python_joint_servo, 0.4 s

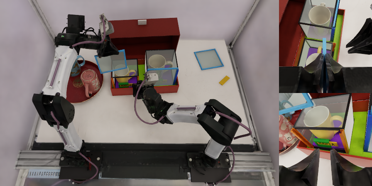R joints 55 98 47 40 32 25, 334 42 157, 90 40 -16, 33 -89 -32, 22. L joints -6 104 112 -51 59 39, 408 126 322, 23 -89 -39, -97 -25 0, 6. Camera -174 9 981, 49 2 -87, 1 -100 -1
right.servo_j([0.965, 1.707, 0.824, 0.698, 0.550, 0.437])
right.gripper.move(0.022)
left.servo_j([-0.112, 1.821, 1.961, -0.891, 1.033, 0.688])
left.gripper.move(0.006)

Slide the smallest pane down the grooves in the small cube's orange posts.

right.servo_j([0.834, 1.614, 0.754, 0.597, 0.233, 1.146])
left.servo_j([-0.226, 1.844, 1.870, -0.809, 1.104, 0.739])
left.gripper.move(0.000)
